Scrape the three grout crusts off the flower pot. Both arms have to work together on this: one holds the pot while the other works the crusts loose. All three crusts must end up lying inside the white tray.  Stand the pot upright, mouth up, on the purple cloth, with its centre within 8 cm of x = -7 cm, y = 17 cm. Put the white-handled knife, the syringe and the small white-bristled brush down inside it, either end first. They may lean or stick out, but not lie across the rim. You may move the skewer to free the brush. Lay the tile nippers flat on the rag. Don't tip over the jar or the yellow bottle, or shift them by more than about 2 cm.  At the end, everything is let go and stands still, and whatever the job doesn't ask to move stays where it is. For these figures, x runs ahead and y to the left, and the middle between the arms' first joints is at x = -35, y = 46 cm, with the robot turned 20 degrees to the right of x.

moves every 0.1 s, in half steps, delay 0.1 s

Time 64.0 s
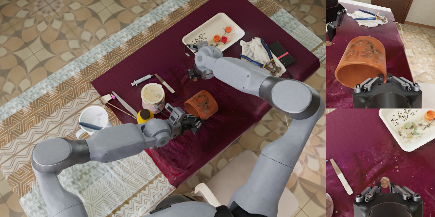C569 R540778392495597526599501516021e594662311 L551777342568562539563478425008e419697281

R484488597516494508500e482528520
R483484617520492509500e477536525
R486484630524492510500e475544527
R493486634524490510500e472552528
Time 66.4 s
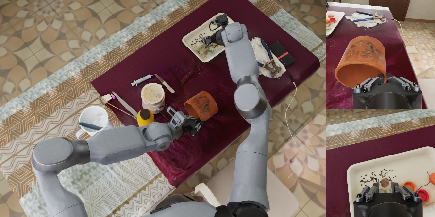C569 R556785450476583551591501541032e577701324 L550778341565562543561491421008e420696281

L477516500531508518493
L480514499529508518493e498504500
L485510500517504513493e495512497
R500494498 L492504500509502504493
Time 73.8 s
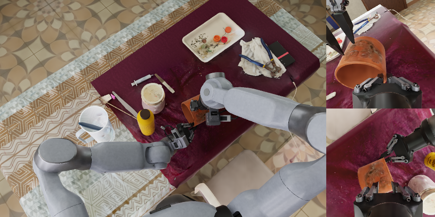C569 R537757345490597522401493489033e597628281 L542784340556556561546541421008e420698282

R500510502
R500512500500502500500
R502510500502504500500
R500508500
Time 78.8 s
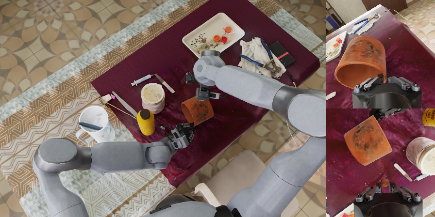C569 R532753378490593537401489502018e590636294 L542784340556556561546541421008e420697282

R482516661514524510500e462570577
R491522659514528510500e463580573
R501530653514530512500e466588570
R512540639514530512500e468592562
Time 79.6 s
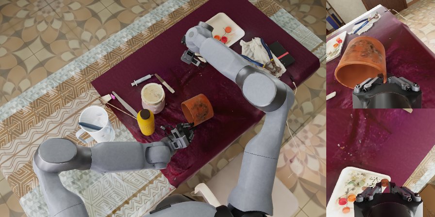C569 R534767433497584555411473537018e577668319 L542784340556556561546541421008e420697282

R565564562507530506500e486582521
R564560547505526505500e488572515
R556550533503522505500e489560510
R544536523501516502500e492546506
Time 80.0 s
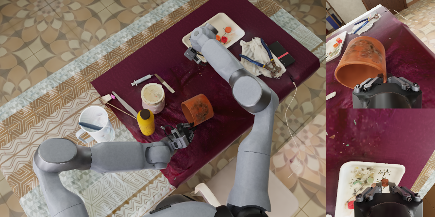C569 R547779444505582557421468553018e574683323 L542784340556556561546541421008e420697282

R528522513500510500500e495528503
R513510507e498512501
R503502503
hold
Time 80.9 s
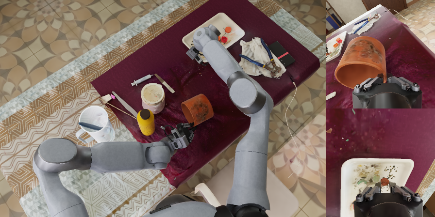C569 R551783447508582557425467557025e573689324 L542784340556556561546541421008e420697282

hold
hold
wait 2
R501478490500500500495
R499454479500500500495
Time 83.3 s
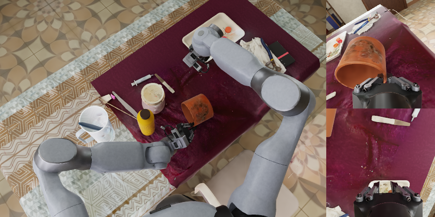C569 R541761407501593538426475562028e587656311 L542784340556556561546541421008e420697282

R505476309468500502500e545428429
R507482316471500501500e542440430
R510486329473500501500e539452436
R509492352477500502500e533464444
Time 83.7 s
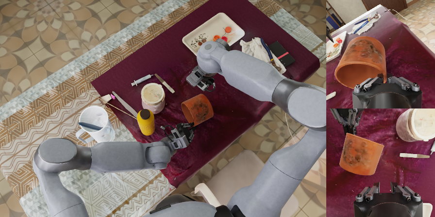C569 R542757370499598517427488567028e596642298 L542784340556556561546541421008e420697282

R508494388483500502500e523474456
R505496431490500499500e513486474
R501498471e505494489
R500498492
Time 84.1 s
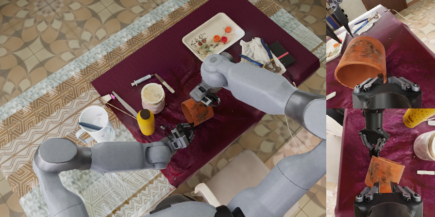C569 R543756351499600507427494568028e600637290 L542784340556556561546541421008e420697282

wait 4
R498504500
R498508501
R498510501
R498510501
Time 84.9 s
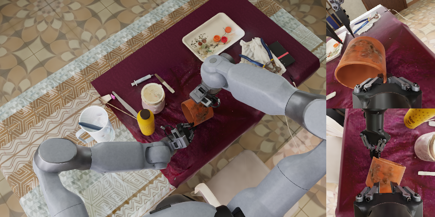C569 R543757350499600507427495568028e600637290 L542784340556556561546541421008e420697282

R500510502
R500510502
R500510502
R498510501
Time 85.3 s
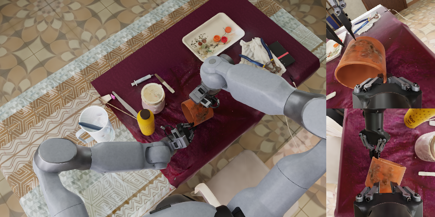C569 R543758351499600507427494568028e600638291 L542784340556556561546541421008e420697282

R498510501500498500500
R500510502
R500508502
R500506502
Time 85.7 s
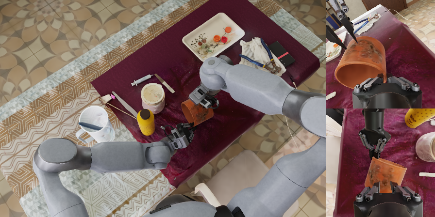C569 R543760351499600507427494568028e599639292 L542784340556556561546541421008e420697282

R500506502
R500506502
R500506502
R500506502
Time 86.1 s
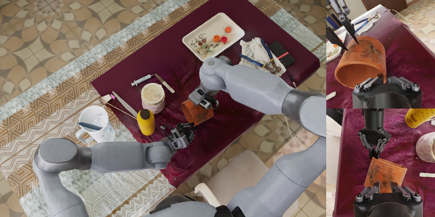C569 R543761351498600507427494568028e599639292 L542784340556556561546541421008e420697282

R500506502
R500500500
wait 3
R500502500
hold
R500502500500500500494
R500502500500500500494
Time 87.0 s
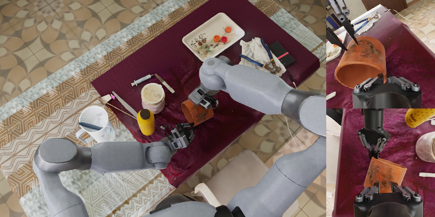C569 R543761351498600507427494568028e599639292 L542784340556556561546541421008e420697282

R500502500500500500488
R500502500500500500488
R500502500500500500488
R500502500500500500491
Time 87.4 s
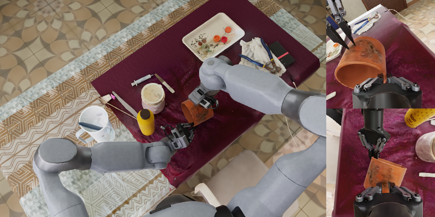C569 R542761351498600507427494568015e599639292 L542784340556556561546541421008e420697282

R500502500500500500492
R500502500500500500493
R500502500500500500495
R500502500500500500504
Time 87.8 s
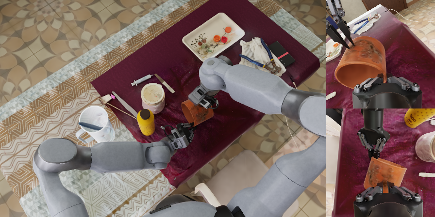C569 R542761351498600507427494568012e599639292 L542784340556556561546541421008e420697282

R500496498
R500490498
R500470498
R502452499
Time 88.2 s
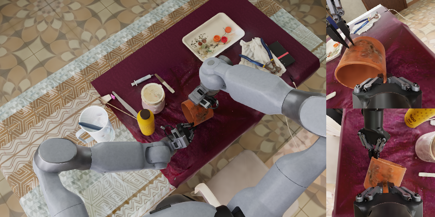C569 R543760351499600507427495568013e599639292 L542784340556556561546541421008e420697282

R497464503
R497484505
R498496501
R498496501
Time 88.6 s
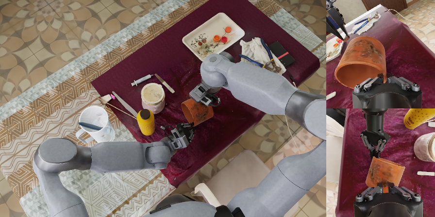C569 R543755351499600507427495568013e600637290 L542784340556556561546541421008e420697282

R498496501
R498496501
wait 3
R499500512e497502503
R500504548509498498500e490508516
R503512594517494496500e477516533
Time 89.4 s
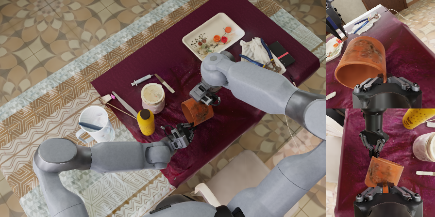C569 R543755353498600508426493567013e599638291 L542784340556556561546541421008e420697282

R504518633522492495500e465526549
R506524664527490492500e455538563
R505528685531488491500e449550570
R502534688532484489500e446564575
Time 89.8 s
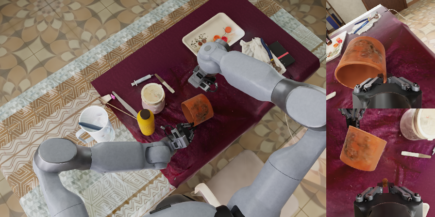C569 R543758381501597525421486560013e592644300 L542784340556556561546541421008e420697282

R504542687530482487500e442576574
R503550674528482486500e443586570
R505558658524482486500e445594564
R507564636520482486500e449598555
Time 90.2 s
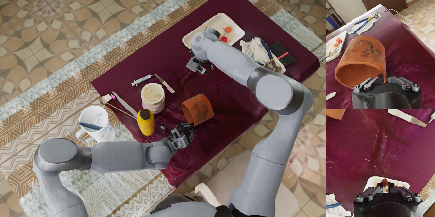C569 R544766417505589545412482544013e582658314 L542784340556556561546541421008e420697282

R508566614518484486500e454596544
R513564588514486487500e463590534
R509558562509488490500e469576523
R512546544506492491500e478560515
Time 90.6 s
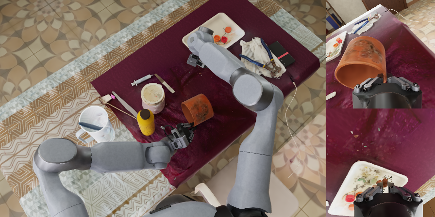C569 R545779438507583556406486531013e573676322 L542784340556556561546541421008e420697282

R508528525503496495500e485536509
R501512511e493516502
R499500504
hold
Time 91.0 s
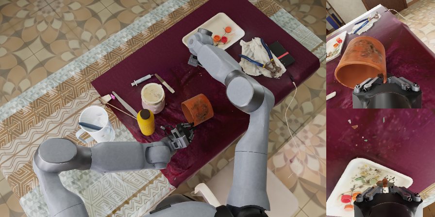C569 R546784443507581558405489528013e571683324 L542784340556556561546541421008e420697282

hold
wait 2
R500502500500500498522 L492492500504506509493
R500502500500500500522 L484482498506512516493
R500502500500500500517 L482474498508516518493
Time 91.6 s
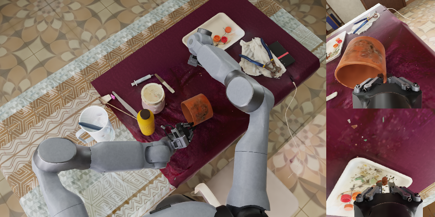C569 R546783443508581558405489528023e571683324 L540784340555558560542543420008e420695282

R500502500500500500505 L494476499506510510493e487484493
L494474499509512513493e487486493
L493470494511518515493
L493468494509518515493
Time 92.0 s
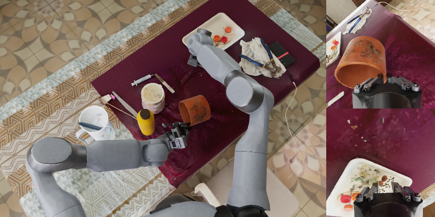C569 R546784443508581558405489528033e570683324 L536783339553563557528551419008e419689281

L490468498511516515493
L489470495514520518493
L493472494513518516493
L493472494510518517493
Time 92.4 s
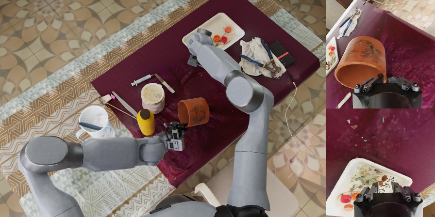C569 R546784443508581558405489528033e570683324 L531781337550567555511558419008e419679280

L491472494512520519493
L495472497511518515493
R501488496500500500495 L499476496509516513493
R501478490500500500495 L501478496510514511493
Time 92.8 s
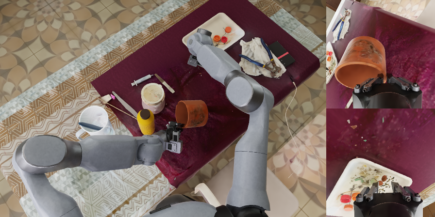C569 R546784443508581558405489528033e571682324 L527779336546571553494562422008e421670278

R501468488 L503476497508514510493e504476493
R499470487 L501478494508514510493e502478492
R500480492 L506476500507510506493
R501490496 L499476496509516513493
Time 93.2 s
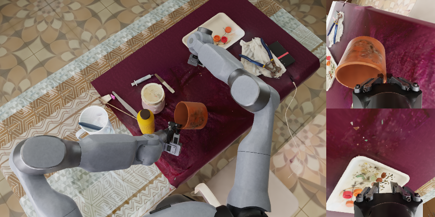C569 R545779441508581558405489528029e573678323 L525778334544573552483564425008e423665277

R502498499 L493476494513524522493
L499476496511518515493
R504498499 L500476494511518515493
R504498499 L494476490511524521493e514464487
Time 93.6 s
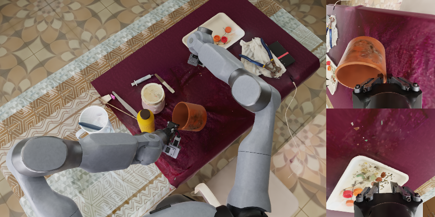C569 R545778440507581558405489528029e573678323 L521776334540576552466564431008e426657275

L501478494509518515493e504478491
L501476496509516515493
L496474493511522521493
L501478494511518515493e509478490
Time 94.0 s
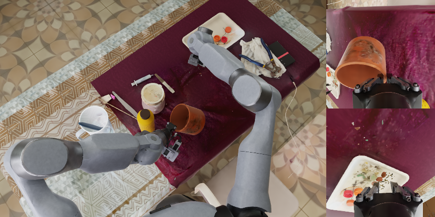C569 R546778440508581558405489528029e574677323 L517774332534579551449561440008e428651273

L498482493510520517493e504484491
L494480490511524523493
L496476491512528528493
L496480491514528528493e526468488
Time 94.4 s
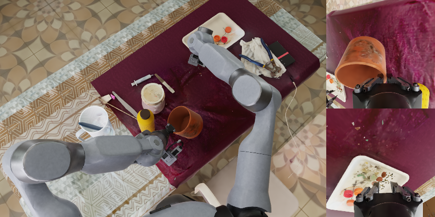C569 R546778440508581558405489528029e574677323 L513772331528581552432555452008e432645271

L496482491514528528493e517480492
L501484488512528526493
L505482489512528528493
L497484487513528530493e525480492
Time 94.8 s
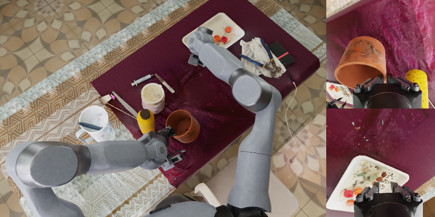C569 R546778440508581558405489528029e574677323 L510771329520581555414542470008e438640269

L499488489514528528493e508496500
L505492489512526526493
L511498490512528528493
L515500491512528528493e488534524
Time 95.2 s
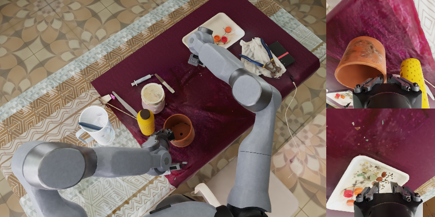C569 R546778440508581558405489528029e574677323 L506770328512580559403523489008e442638269

L517508490510526525493e481550532
L519514488509526523493
L519520490503516513493
L517524492499508504493e483550527
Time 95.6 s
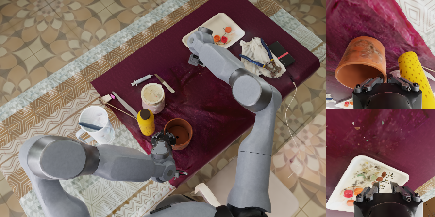C569 R546778440508581558405489528029e574677323 L506772327507577563400504505008e440646274

L515512498e472548522
L514506495499502498524
L512506493499502498524
L512502495500502500520
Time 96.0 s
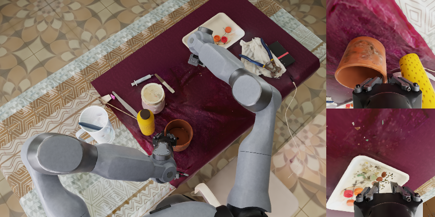C569 R546778440508581558405489528029e574677323 L507775327507577563400504506018e437652277

L509498496500504500507
L509498496
L507496498
L507498498
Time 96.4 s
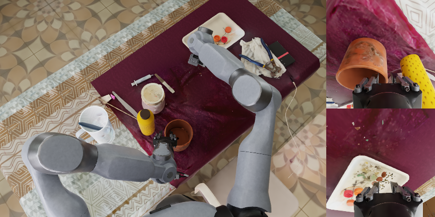C569 R546778440508581558405489528029e574677323 L507775327507577563400504507031e437653277

L504498499
L500488498500500500517
L500476498500500500517
L500468498500500500512e460514494
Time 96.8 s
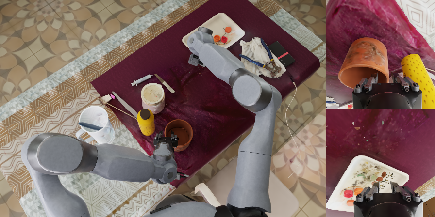C569 R546778440508581558405489528029e574677323 L508773326508577563400504508040e436653277

L500468498e453524496
L504474493
L503472495
L499468498e471508491
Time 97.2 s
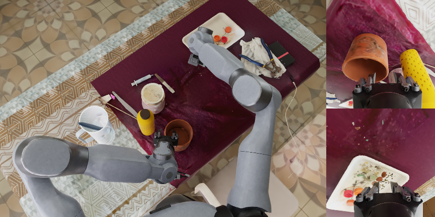C569 R546778440508581558405489528029e574677323 L508767326508577563400504508047e430654276

L498478500e469522498
L504482499496500499500
L504478499494500500500
L502466507496498499500
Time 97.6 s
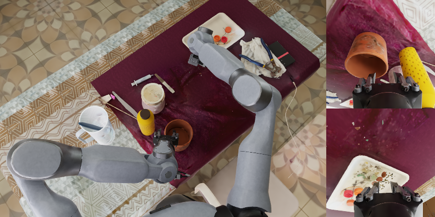C569 R546778440508581558405489528029e574677323 L508763325508579561400503508047e425656274

L500466508496498499500e475510492
L500466508494500499500e475514494
L504470507494500499500
L502468507496498499500
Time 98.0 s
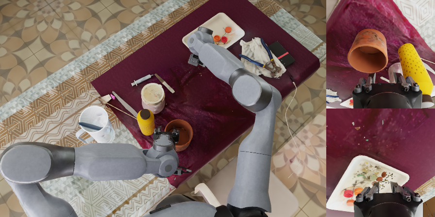C569 R546778440508581558405489528029e574677323 L508757326507581558400504508047e422656272

L500478506
L500478508496500499500e488508497
L500474506494500500500e488510497
L502468509494498499500
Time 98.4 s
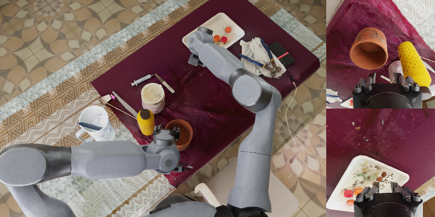C569 R546778440508581558405489528029e574677323 L508753326507583555400503508047e420655271

L502468507494498500500
L499466510494498500500
L503464511496500501500
L501466511494500500500
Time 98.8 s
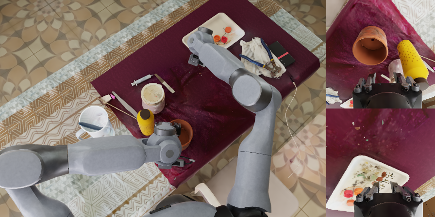C569 R546778440508581558405489528029e574677323 L509747326507586551400503507047e420654270

L500478508
L500476508498498500500
L501474504496498501500
L502466509494500499500
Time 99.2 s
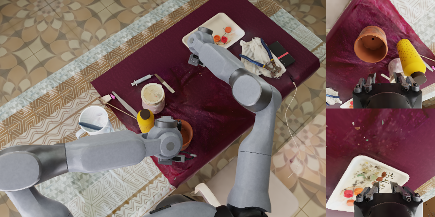C569 R546778440508581558405489528029e574677323 L509742327506588548400503507047e420652269

L502466509494500499500
L499466510494498500500
L501466511
L504470509496500499500
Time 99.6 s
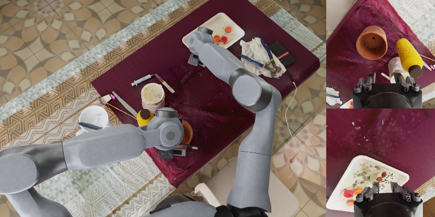C569 R546778440508581558405489528029e574677323 L509736328506590543400503507047e420650268

L502478507e509474488
L500480506496498501500e514472487
L497480505
L498480508498500501500
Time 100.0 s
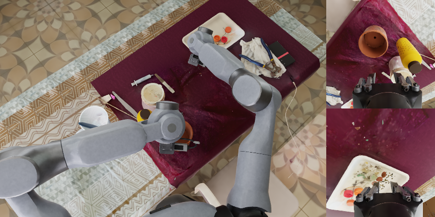C569 R546778440508581558405489528029e574677323 L510732328506591540400503507047e422646267

L500482506496500499500
L503482505
L501484504498500500500e511478490
L501486502e513476489
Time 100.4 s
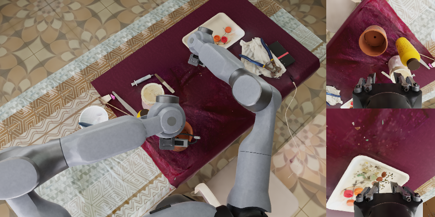C569 R546778440508581558405489528029e574677323 L510729329506592538400504507047e423645266

L499486506498498501500
L499490504
L499490506
L499490504498500501500
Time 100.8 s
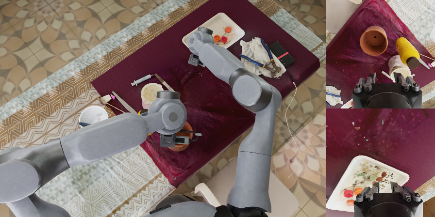C569 R546778440508581558405489528029e574677323 L510727329506593537400503507047e425642265

L501488502
L501486504e509484490
L501488502498500500500e509482490
L499490504
